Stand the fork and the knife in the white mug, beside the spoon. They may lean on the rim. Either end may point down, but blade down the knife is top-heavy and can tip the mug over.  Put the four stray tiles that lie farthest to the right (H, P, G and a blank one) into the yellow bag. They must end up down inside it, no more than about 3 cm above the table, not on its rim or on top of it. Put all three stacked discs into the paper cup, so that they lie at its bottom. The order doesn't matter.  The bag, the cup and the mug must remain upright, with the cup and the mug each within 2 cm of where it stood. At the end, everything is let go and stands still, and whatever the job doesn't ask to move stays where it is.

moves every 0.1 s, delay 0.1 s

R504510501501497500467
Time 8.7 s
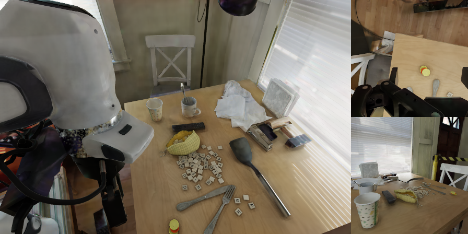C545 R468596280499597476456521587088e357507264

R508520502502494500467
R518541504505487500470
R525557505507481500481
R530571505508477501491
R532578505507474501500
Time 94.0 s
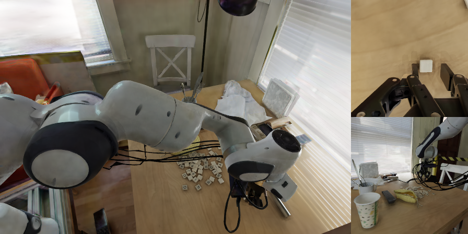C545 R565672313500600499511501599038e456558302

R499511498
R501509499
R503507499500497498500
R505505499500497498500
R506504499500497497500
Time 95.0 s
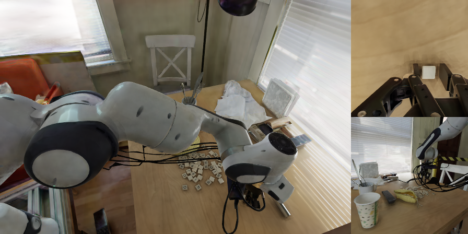C545 R564675312500600499509501600029e456559302

R503502500500500499477
R502502500500500500483
R501502500500500500483
R501502500501500500483
R501502500
R501502500
R501502500
R501502500
R501502500
R501502500
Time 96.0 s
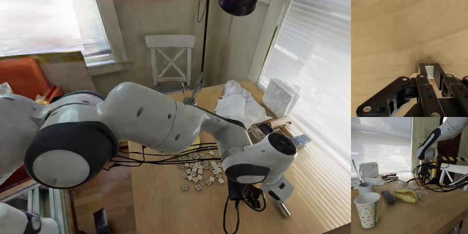C545 R564675312501600499508501600017e456558302

R501502500
R501502500
R501502500
R501502500
R501502500
hold
R499487503500504500490
R497473505500508500490
R486464518500513500490
R475457530499517501490
R455458549499520501490
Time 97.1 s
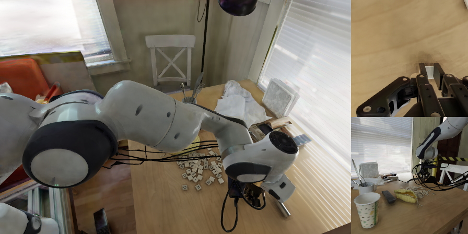C545 R565672314502600500515500599017e455557303

R438462561499522502490
R428466567499523502490
R424468566499524502490
R424470563500524501490
R424472560500525501490
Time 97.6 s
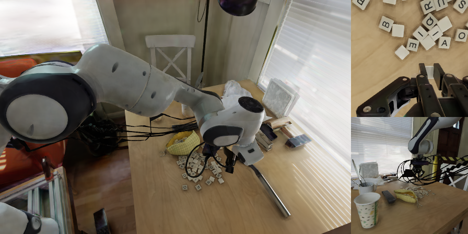C545 R548664340501600499538501593017e444545314

R425474559500525501490
R426476559500525501490
R428479560500525500490e456467511
R429481560500525500490e458471510
R436485552500523500490
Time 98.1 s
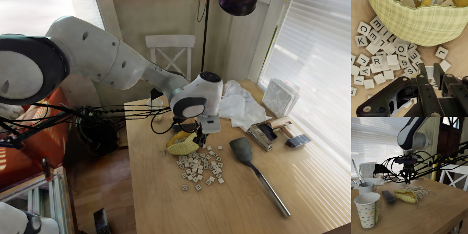C545 R522659371500600499564500577017e428536324

R442489545500520500490
R458502528499515500490
R471513513499511500490
R484524501499508501490
R492531496500505500490
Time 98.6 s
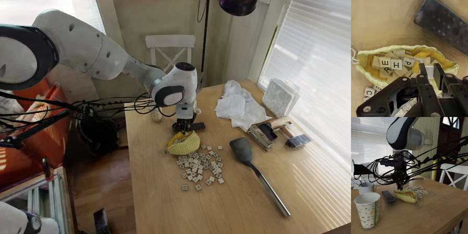C545 R507663384500600499575501566017e421536329

R496523496500504500490
R496512498500503500490
R496500500
R496493502501503501490
R496492502501503501490
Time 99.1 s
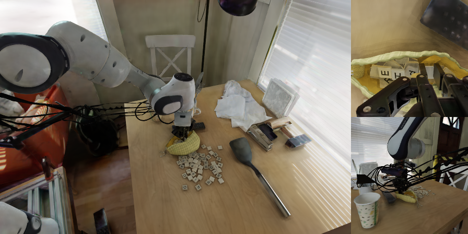C545 R507671383501600497576501565017e422539331

R496492502501503501490
R496492502
R495492502
R495493501
R496495499
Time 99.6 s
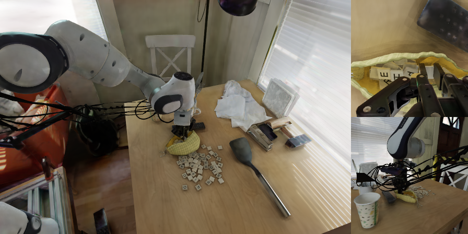C545 R507670384501600498578500563017e422539331

R496498497
R495500495
R496501496
R497500497
hold
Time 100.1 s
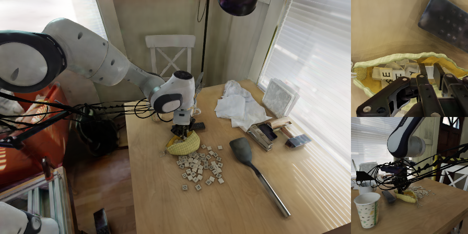C545 R506669383500600498578501563017e422538331

hold
hold
hold
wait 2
R501500500500499500514
R501500500500499500510
